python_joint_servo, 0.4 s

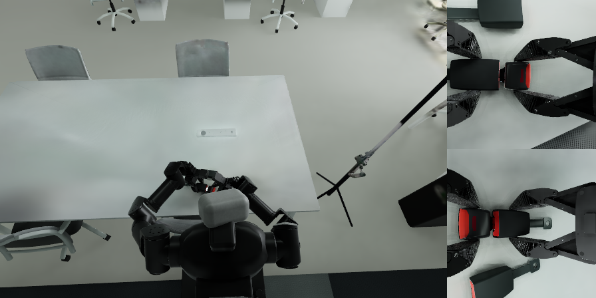R joints -23 -17 44 -97 6 50 43, 434 57 21, 21 61 -77, 95 -32 0, 49. L joints -41 32 -52 -80 -22 15 -79, 456 123 23, -11 -32 -94, -95 32 0, 48. Camera -143 5 1428, 53 -2 -85, -4 -100 0
right.servo_j([-0.407, -0.290, 0.775, -1.695, 0.109, 0.871, 0.752])
right.gripper.move(0.049)
left.servo_j([-0.718, 0.558, -0.911, -1.394, -0.380, 0.257, -1.386])
left.gripper.move(0.048)

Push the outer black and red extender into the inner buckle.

right.servo_j([-0.426, -0.303, 0.799, -1.669, 0.053, 0.851, 0.718])
right.gripper.move(0.070)
left.servo_j([-0.715, 0.549, -0.914, -1.373, -0.380, 0.251, -1.371])
left.gripper.move(0.070)
